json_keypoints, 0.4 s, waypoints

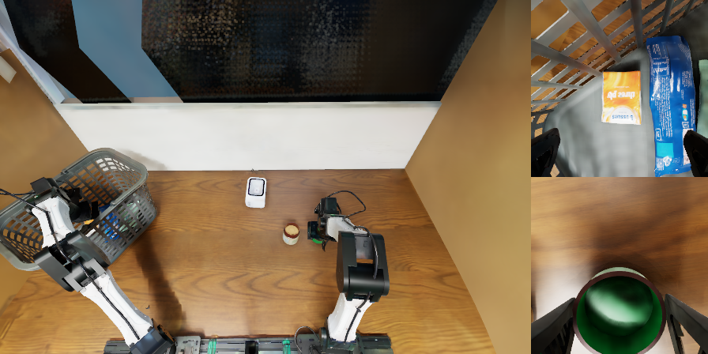R 382 -281 31, 32 -2 -95, -8 -100 -1, 67. L 404 639 144, 30 29 -91, 41 -90 -15, 97. Camera -49 -47 916, 64 -1 -77, -2 -100 0
{"right": {"points": [343.4, -278.8, 144.4, 385.7, -237.4, 31.3, 378.6, -324.2, 30.4]}, "left": {"points": [367.4, 604.9, 253.2, 427.3, 586.7, 135.4, 379.8, 691.7, 152.7]}}

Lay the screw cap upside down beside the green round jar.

{"right": {"points": [341.7, -279.2, 138.8, 382.3, -243.9, 24.9, 375.7, -320.0, 24.6]}, "left": {"points": [365.9, 609.6, 244.5, 422.3, 592.2, 124.7, 374.2, 697.5, 144.3]}}
